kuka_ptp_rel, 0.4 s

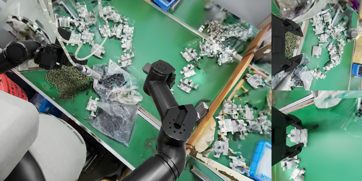R joints -70 -18 107 -65 -11 55 53, 480 -215 6, -2 -24 -97, 100 -6 -1, 66. L joints 17 42 -2 -128 96 46 70, 334 289 100, 43 11 -90, 23 -97 -1, 81. Camera 245 -175 915, 16 12 -98, 61 -80 0

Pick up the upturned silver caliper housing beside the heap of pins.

R: PTP_REL {A1 0.03, A2 0.01, A3 -0.05, A4 0.02, A5 0.05, A6 0.01, A7 0.03}
R: GRIP(24.5)
L: PTP_REL {A1 -23.26, A2 -0.37, A3 -8.57, A4 21.73, A5 9.85, A6 13.98, A7 -4.67}
L: GRIP(81.8)
